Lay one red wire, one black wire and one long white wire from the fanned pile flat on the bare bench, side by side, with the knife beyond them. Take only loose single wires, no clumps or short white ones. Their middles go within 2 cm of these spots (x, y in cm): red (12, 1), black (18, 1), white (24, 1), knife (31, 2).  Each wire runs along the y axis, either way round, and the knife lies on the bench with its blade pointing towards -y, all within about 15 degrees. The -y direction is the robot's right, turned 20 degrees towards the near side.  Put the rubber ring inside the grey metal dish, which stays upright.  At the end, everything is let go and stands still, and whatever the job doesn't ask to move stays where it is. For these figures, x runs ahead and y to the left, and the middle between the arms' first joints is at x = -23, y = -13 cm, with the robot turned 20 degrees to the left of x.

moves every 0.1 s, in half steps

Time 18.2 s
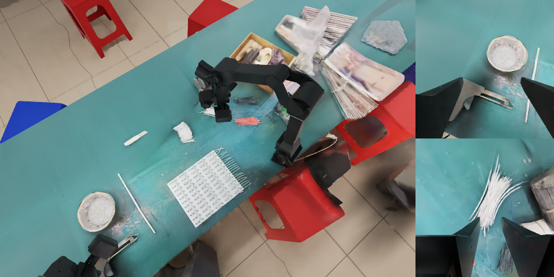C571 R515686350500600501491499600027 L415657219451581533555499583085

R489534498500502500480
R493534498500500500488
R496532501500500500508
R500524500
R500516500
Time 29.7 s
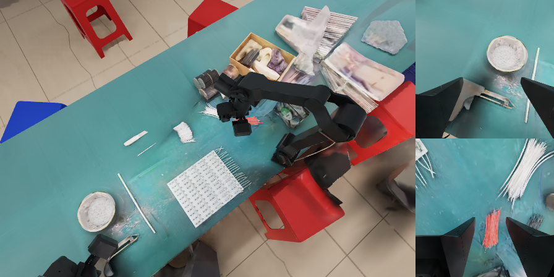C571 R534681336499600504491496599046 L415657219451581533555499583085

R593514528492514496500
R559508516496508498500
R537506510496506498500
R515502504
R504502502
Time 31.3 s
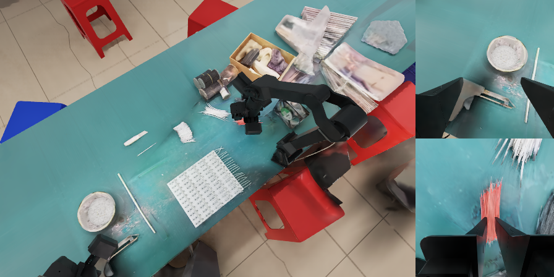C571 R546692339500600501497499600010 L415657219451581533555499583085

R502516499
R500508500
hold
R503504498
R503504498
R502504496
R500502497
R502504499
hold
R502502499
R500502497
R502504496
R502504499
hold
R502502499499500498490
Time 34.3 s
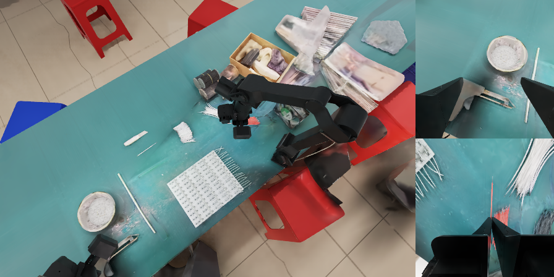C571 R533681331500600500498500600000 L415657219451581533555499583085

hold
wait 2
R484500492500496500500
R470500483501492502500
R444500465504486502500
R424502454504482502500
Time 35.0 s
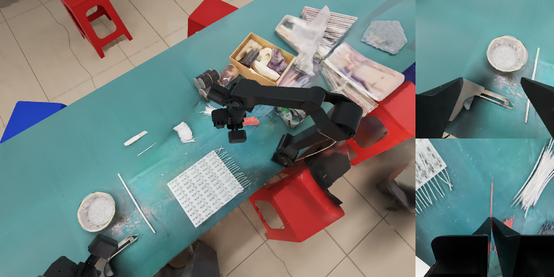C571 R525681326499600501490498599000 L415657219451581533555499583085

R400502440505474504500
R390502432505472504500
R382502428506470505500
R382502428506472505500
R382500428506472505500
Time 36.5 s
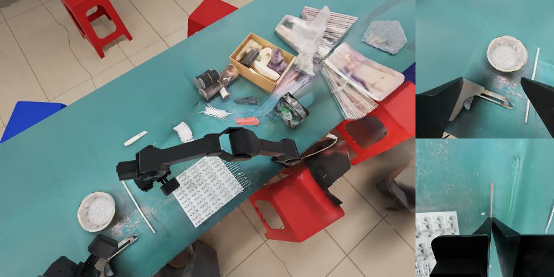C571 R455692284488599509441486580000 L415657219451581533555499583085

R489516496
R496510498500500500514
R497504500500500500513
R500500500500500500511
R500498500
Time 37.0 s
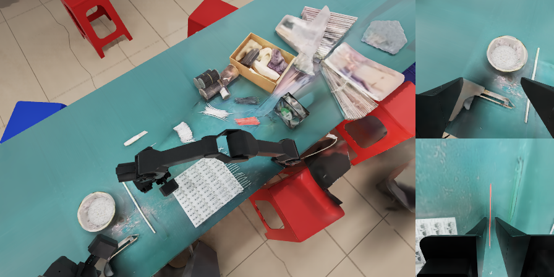C571 R455694283488599509441486580011 L415657219451581533555499583085

hold
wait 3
R502484499
R503470498
R510442503500504500500
R517424510499508498500
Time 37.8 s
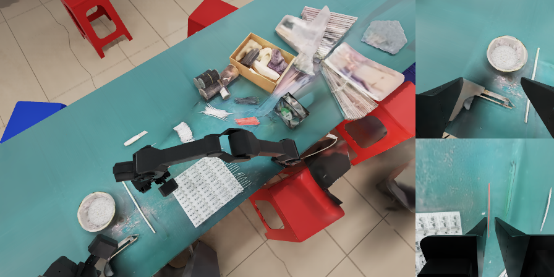C571 R455689283488599509441486580011 L415657219451581533555499583085

R551442545496510498508
R579470576496510498508
R595494594498512497509
R595498594498512497505
R596498593498510497510
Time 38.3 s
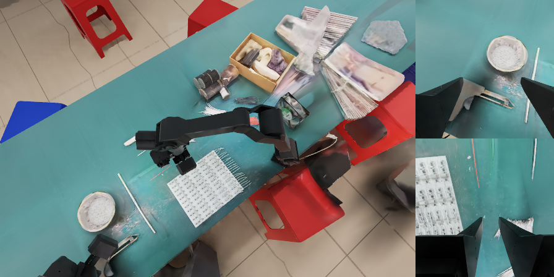C571 R476679303492599507451490586025 L415657219451581533555499583085

R596500593496510495506
R598500594496510495509
R596498593498510497505
R596498593498512497509
R596498593498512497506
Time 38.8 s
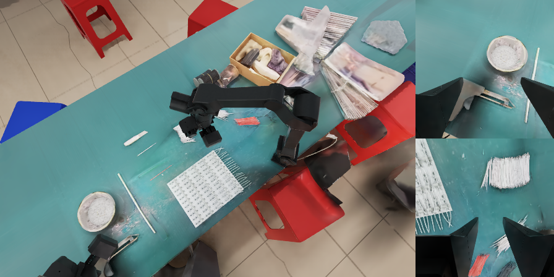C571 R500678327496600505459494591038 L415657219451581533555499583085

R596500593498510497510
R598502594498510497506
R598504592498510497509
R599506593498512497505
R594510590498510497509
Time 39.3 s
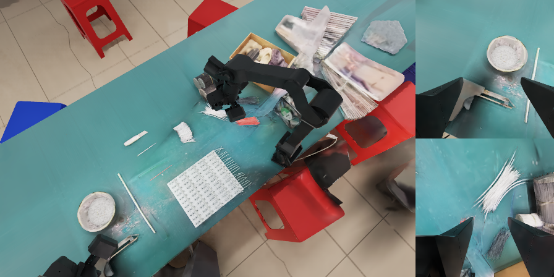C571 R525678350498600503468497595052 L415657219451581533555499583085

R593514588498510497506
R578514574498508497508
R565512561498506497500
R541508539
R526504525500502500500
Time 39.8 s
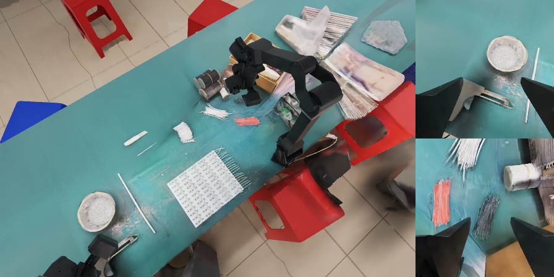C571 R541681365500600500473500596060 L415657219451581533555499583085

R508502511
R502500503
hold
hold
hold
hold
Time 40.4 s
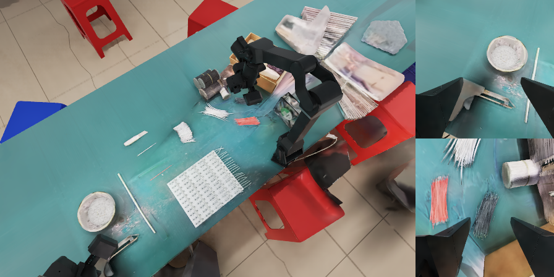C571 R542681366500600501473499596060 L415657219451581533555499583085

R498514501500500500478
R497526502500500500478
R497536502499498498464
R495538504500498500484
R497538502500498500485
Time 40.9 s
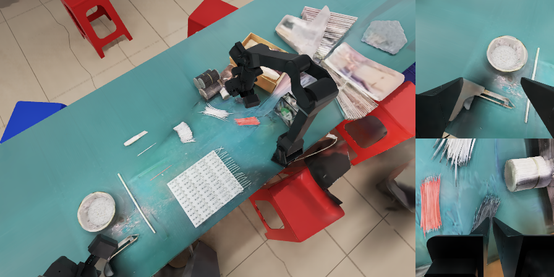C571 R541688366500600501473500596009 L415657219451581533555499583085

R497534500500498500506
R499524498
R500516500
R498506501
hold
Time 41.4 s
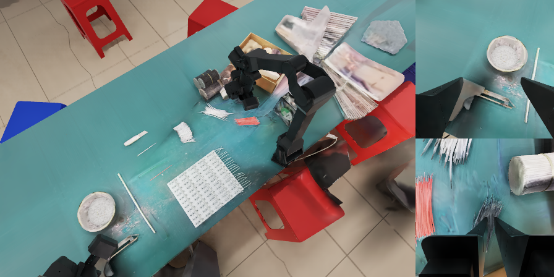C571 R541692366500600501472499596010 L415657219451581533555499583085

hold
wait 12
R502504499500500500490
R502504499500500500490
R498504501
hold
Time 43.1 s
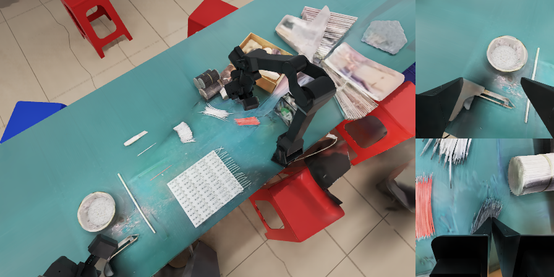C571 R541692366500600501472499596000 L415657219451581533555499583085

hold
hold
R502492499
R502480499
R495456496
R490438493
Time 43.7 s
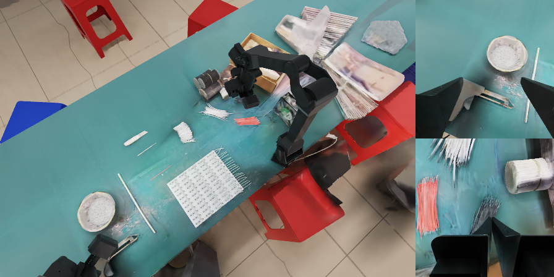C571 R540687366500600501471499596000 L415657219451581533555499583085

R461448471
R436468451
R441484457
R460490473
R482496489
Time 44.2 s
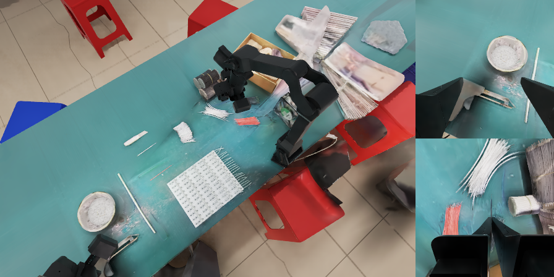C571 R530681358500600501471499596000 L415657219451581533555499583085

R493498498
hold
hold
hold
hold
R486500491
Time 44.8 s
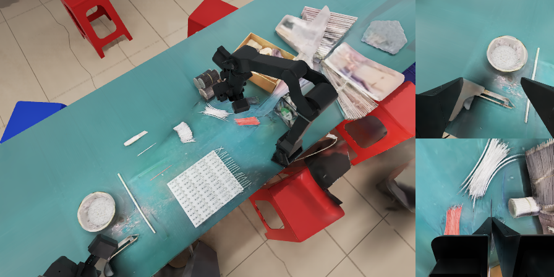C571 R528680357500600501472499596000 L415657219451581533555499583085

R473500480501498502500
R447502459504492505500
R429504445506490505500
R405504429510488507500
R393504420510488507500
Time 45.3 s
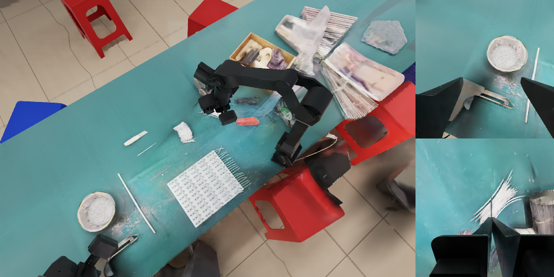C571 R511681344496600506464493593000 L415657219451581533555499583085

R387504415510486507500
R386502418510486507500
R386502418512486509500
R387502415512486509500
R387500415510486507500
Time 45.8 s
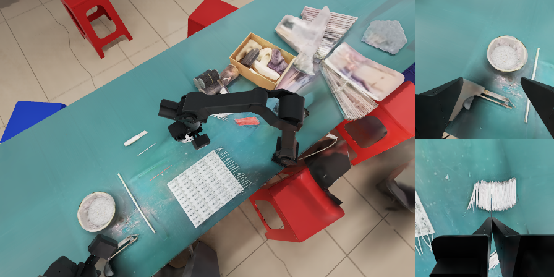C571 R483682323488598515453481586000 L415657219451581533555499583085

R386500418510486507500
R389502418510486507500
R388504416510488507500
R397508422509488506500
R405514429509488506500
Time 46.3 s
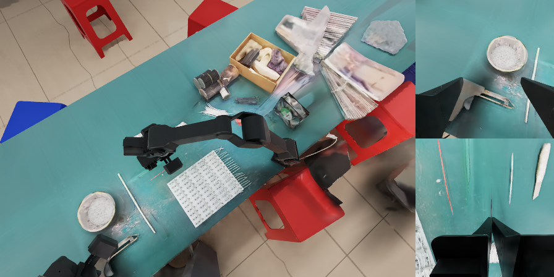C571 R455685303481596521445471578000 L415657219451581533555499583085

R424524444505494504500
R437532455
R456532468
R468528477
R482520486
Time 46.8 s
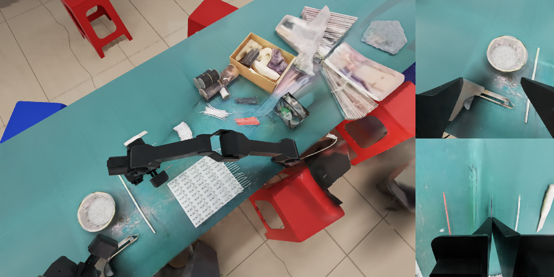C571 R443693294480595523444470577000 L415657219451581533555499583085

R490516493
R496508498500500500514
R499502498500500500513
R500500500501500502512
R500498500
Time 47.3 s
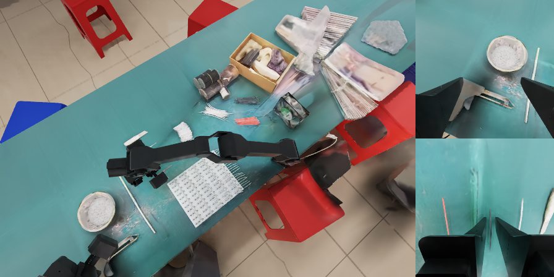C571 R442694293480595523444469577012 L415657219451581533555499583085

hold
hold
hold
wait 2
R503484498
R505466496
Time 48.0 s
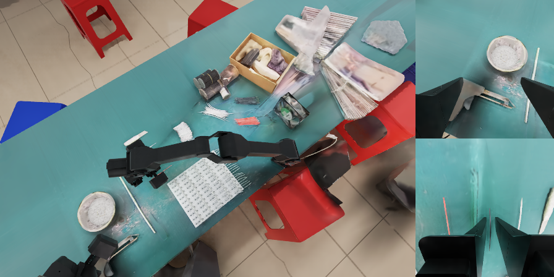C571 R443692293480595523444469577012 L415657219451581533555499583085

R525438507496498505514
R543422518497496510514
R574426540492494516537
R595434554488492521528
R591448555490492520539
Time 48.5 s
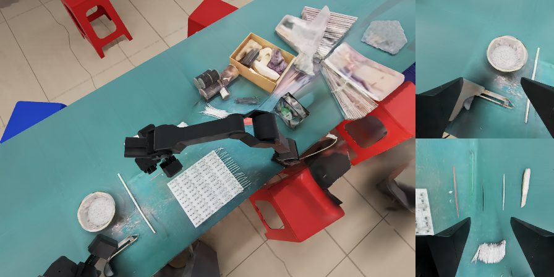C571 R458675301467593517445467577063 L415657219451581533555499583085

R576456546492492516519
R554470529496494511518
R537480520496496508505
R516490508498498504505
R505498504
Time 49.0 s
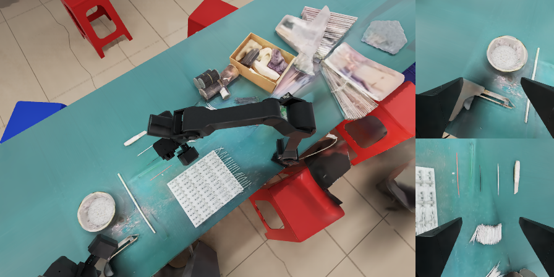C571 R468668307460591512445466576085 L415657219451581533555499583085

hold
hold
hold
hold
hold
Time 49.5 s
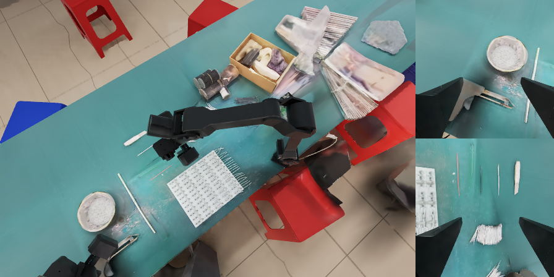C571 R468668307459591512445466576085 L415657219451581533555499583085

hold
hold
hold
hold
hold
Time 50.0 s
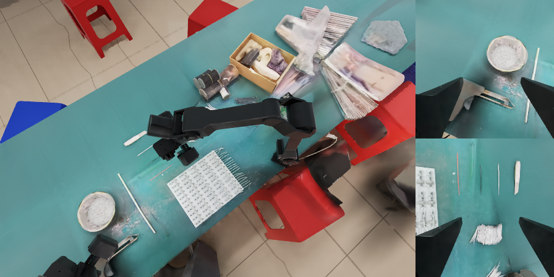C571 R468668307460591512445466576085 L415657219451581533555499583085

hold
hold
hold
hold
hold
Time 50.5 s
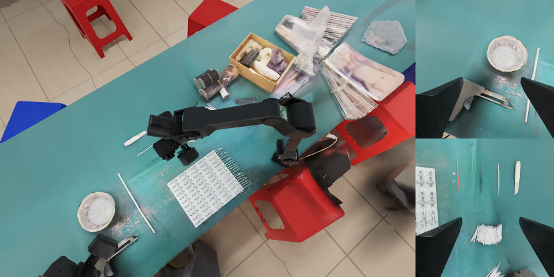C571 R468668307460591512445466576085 L415657219451581533555499583085

done
